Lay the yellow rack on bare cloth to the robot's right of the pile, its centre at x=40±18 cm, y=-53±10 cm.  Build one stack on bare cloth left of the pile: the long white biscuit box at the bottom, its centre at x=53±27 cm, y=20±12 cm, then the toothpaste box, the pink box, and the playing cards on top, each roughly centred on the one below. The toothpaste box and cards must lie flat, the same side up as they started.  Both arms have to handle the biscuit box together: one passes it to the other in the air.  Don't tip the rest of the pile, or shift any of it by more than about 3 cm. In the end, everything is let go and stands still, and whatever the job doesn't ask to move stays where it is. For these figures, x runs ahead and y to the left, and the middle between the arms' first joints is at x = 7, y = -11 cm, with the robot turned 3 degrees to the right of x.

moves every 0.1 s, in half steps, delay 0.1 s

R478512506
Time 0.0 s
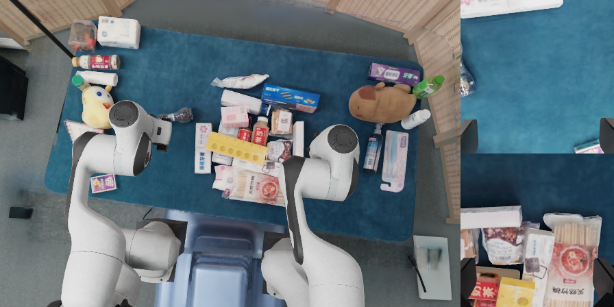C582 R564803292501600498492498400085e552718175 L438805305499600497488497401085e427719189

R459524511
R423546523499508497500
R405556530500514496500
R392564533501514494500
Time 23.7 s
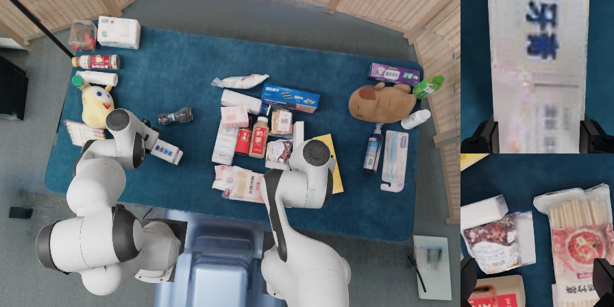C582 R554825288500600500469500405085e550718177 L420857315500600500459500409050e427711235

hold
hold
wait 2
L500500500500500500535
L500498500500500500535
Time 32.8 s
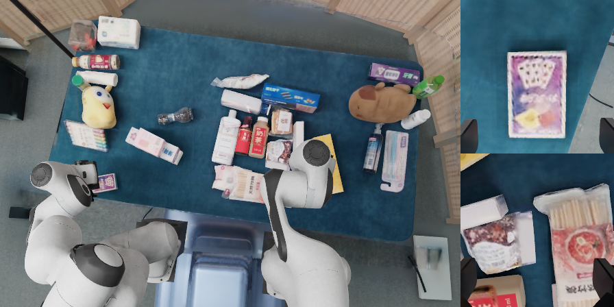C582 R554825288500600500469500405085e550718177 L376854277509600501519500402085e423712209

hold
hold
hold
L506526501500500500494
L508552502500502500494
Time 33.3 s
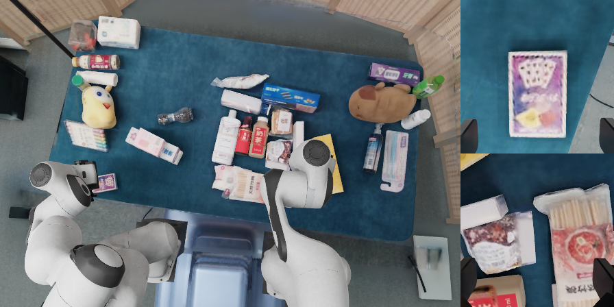C582 R554825288500600500469500405085e550718177 L376854277509600502520500402085e423712209

L510584503
L506592506
L504572505
L500552504e519520637
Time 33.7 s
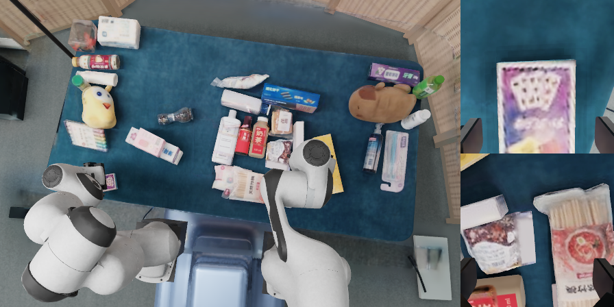C582 R554825288500600500469500405085e550718177 L379868277510599501519499402079e416712229

L496526503502500501460e517514576
L496510500502500501460e509506533
L500500500500500500460
L500498500500500500460
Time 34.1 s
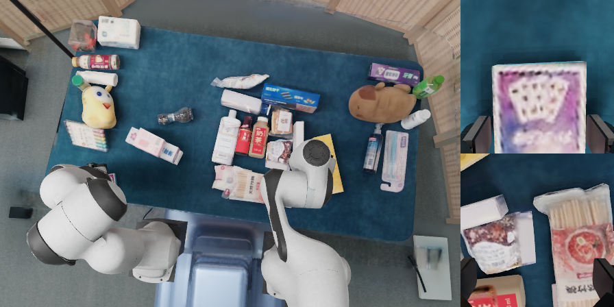C582 R554825288500600500469500405085e550718177 L379874278510600502518500402063e419714246

L501500498500500500460
L500500500499500502460
L498500499499500502460
hold
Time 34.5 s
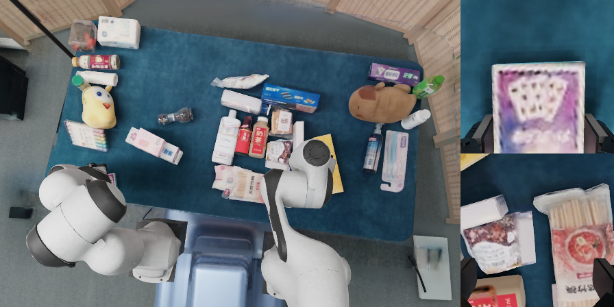C582 R554825288500600500469500405085e550718177 L379874278510600502519500402058e418714245

L500478500
L500454500
L502406501503504499490e496484282
L500370496501508498490e533500248
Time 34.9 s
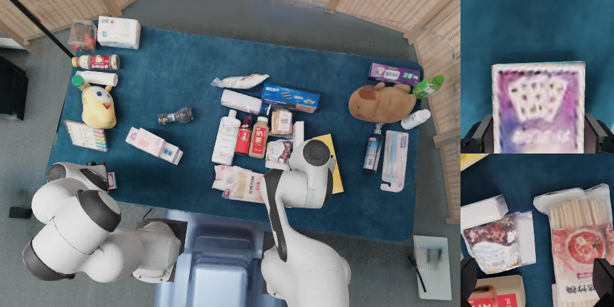C582 R554825288500600500469500405085e550718177 L379870279510599501518500402058e418713233

L499338497498520503490e569522243
L503326499498528508490e582544273
L536356518496530507490e553548348
L570398544495530502490
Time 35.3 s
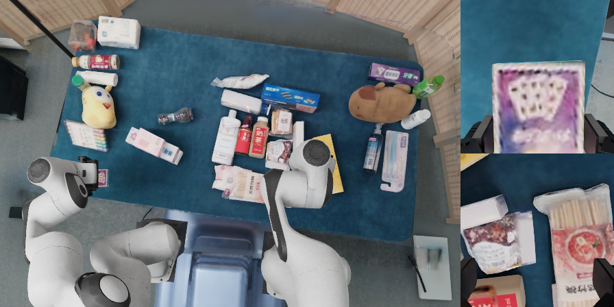C582 R554825288500600500469500405085e550718177 L380844280510599502505502400058e426716194

L594446569496530500490
L599458576498530499490
L603482574500530500490
L604498577498530499490
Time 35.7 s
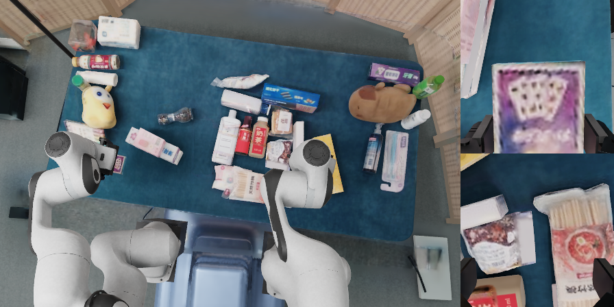C582 R554825288500600500469500405085e550718177 L398829292509600499481500402058e423720186

L602514580499526502490
L600522579500522500490
L573536557500512500490
L548548541
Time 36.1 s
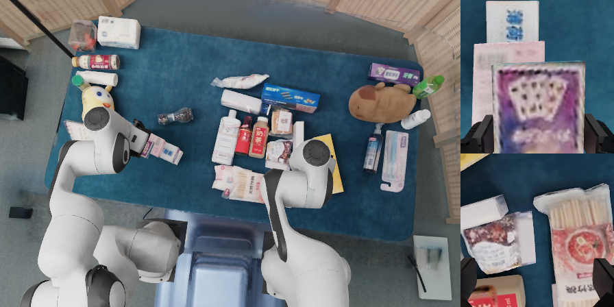C582 R554825288500600500469500405085e550718177 L421831307509600496461500408058e419714203

L515544518
L505530507
L498510499
hold
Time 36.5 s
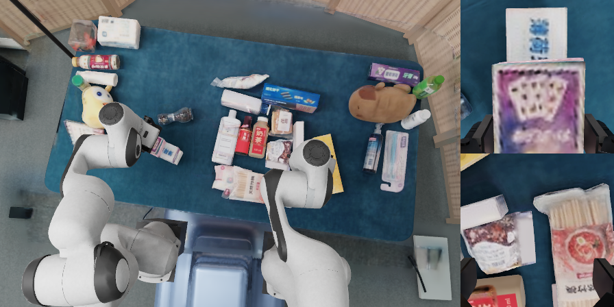C582 R554825288500600500469500405085e550718177 L427839312509600496460500409058e421712216

hold
hold
L500500500500500500527
L500500500500500500527
